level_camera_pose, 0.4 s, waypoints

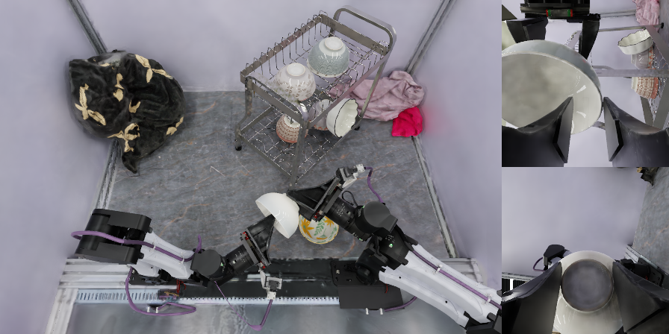R 83 678 304, -79 -9 61, 1 99 16, 55. L 32 731 255, 85 -15 50, 6 98 18, 32. Camera 954, -3 87 50, 100 3 0
R521669326421491561501599516055 L508683314585485550506598518032

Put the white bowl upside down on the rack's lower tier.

R523667327421489560500598517015 L499687308587489549502598518032
